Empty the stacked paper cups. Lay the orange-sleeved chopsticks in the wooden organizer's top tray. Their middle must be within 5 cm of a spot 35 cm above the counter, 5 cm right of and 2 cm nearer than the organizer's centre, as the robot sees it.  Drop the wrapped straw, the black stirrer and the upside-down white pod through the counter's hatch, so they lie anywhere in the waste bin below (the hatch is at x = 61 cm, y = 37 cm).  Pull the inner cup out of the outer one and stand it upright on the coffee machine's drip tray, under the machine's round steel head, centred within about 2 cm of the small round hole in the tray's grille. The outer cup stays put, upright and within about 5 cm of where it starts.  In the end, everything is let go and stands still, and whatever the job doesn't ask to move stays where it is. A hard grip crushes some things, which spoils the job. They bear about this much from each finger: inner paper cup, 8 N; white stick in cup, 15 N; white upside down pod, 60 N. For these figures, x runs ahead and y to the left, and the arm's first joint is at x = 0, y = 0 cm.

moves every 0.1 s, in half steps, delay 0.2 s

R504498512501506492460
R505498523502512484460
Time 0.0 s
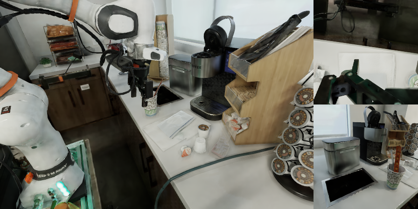C529 R475577388485599494445496583088e384473340

R510496541502522471460
R510494553502528461463
R509490559504534455473
R506486558505536453483
R507486551505536451493
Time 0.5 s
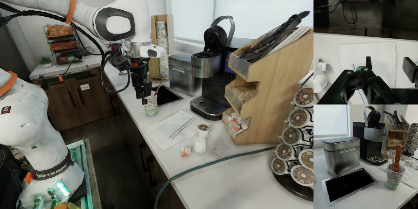C529 R478577394496600496453502588049e382474340

R511486547503536451500
R514486542503536449500
R518488542501538449500
R520488542501538449500
R520486542501538449500
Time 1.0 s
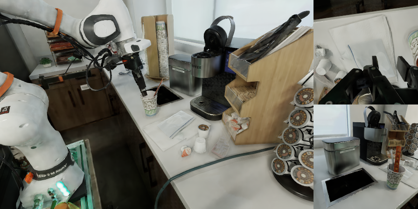C529 R480576407523597497475509596037e373476342

R522486543503536449500
R522484543503536449500
R524484543503536451500
R524482543503536451500
R526480543503534453500
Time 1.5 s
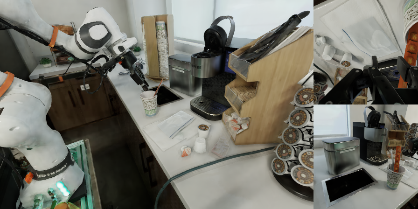C529 R483575418548587491500510599037e366478351

R526478541502530455500
R526476537501526462500
R522478523500518472500
R519478519501514476500
R518480514499514480500
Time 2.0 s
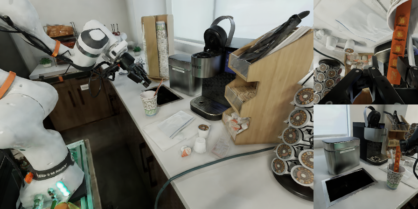C529 R485574427565574481521506598037e360483364

R516480516499512480500
R514482516497514478500
R514480516497514478500
R514480514497514478500
R513480508495512482500
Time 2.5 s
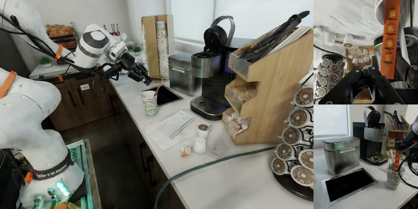C529 R487573430570568478528502596037e358486370

R510482503496508486500
R510482499495506491500
R508484497495504493500
R508484497495504493500
R508486497495504493500
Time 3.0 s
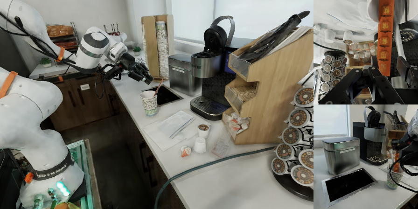C529 R488572432573564475532500595037e357488374

R506488497497502494500
R504492497
R502496498
hold
hold
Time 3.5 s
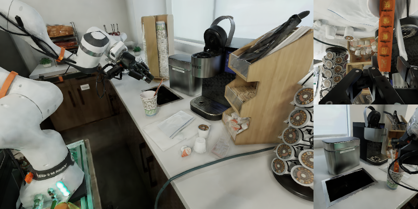C529 R489571432574562473534500594037e356489375

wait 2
R510512499
R520522495
R534538495500498500500
R546550495
R544550500502494502500
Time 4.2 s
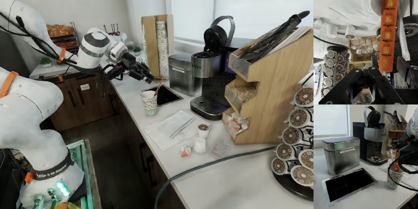C529 R490571431574561472535501594037e356489377

R538544499505494503500
R527536502505494505500
R519532505507494505500
R509526509507494505500
R503520510507494505500
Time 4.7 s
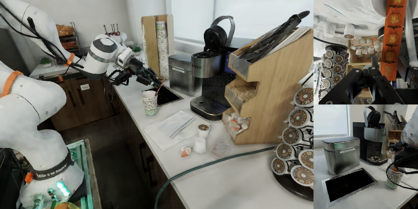C529 R498577428575559471534502594037e360491384

R499516510507494505463
R497514510507496505463
R497514510507496505467
R497514510507496505475
R497514508505496505475
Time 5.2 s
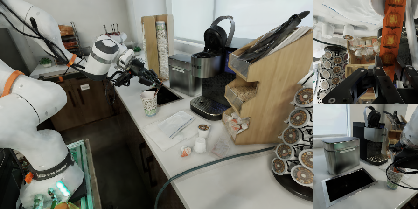C529 R499578428575559471534502594025e361491386

R497514505505496503475
R494514503
R492512501
R492512501
R490512501
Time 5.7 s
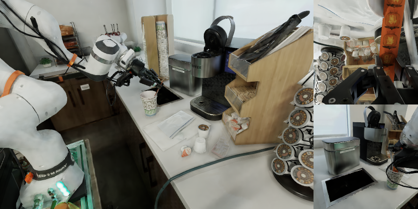C529 R500579429576560474532501595025e362490386

R490490501
R490470501
R490434501
R494400501
R497374496
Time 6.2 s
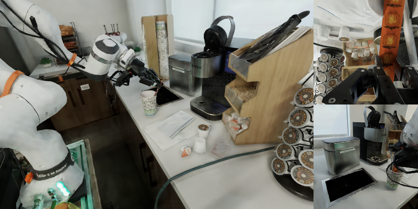C529 R499578430575561476532499595025e362489384

R496362499494502501490
R496358499494502503490
R492360499494502503490
R490394499494502503490
R488430498494502503490
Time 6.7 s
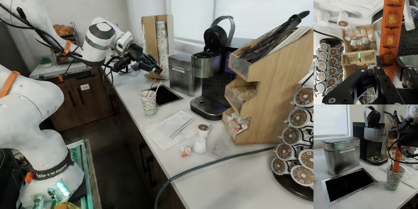C529 R500559430576561476531498595025e361486376

R487458496494502503490
R487470494494502503490
R487472494
R489472495
R491478495
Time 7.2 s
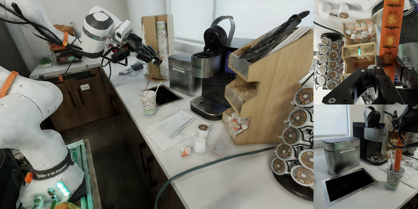C529 R500551431575562476532499595025e360485373

R495486495
R497494494
R499498496
hold
R502504498
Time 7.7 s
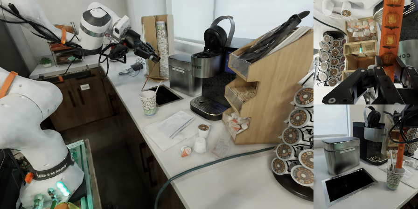C529 R499548430574562474532501595025e358486372

R502506498
R502506498
R502504498
hold
hold
hold
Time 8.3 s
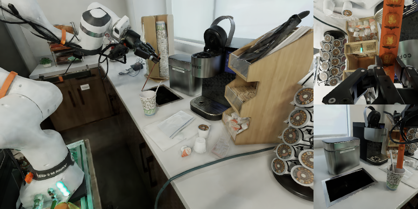C529 R498548430574562474532501595025e358486372

hold
R525492488502496500490
R547484475502492500490
R569476462502488498490
R584474453500484498490
R590474453498482498490
R568486468498486500490
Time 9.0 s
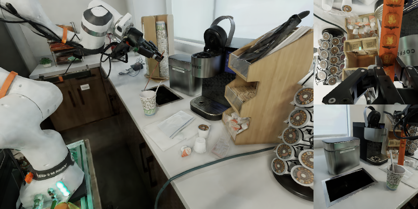C529 R504545426575562476530500595025e359485372

R567486474498486500490
R571482476498484500490
R583474470498482500490
R567480476498486500490
R572476481498486500490
